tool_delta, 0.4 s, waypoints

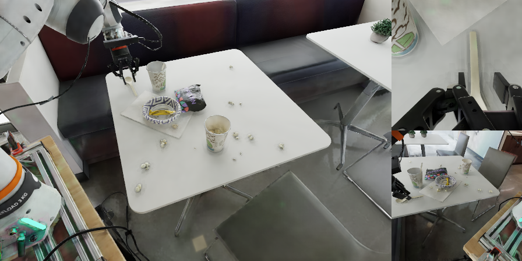R -298 592 824, 23 86 -46, -89 -1 -46, 41. Camera 624, 1 75 66, 100 -1 0

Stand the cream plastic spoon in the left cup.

R496499515501497501501
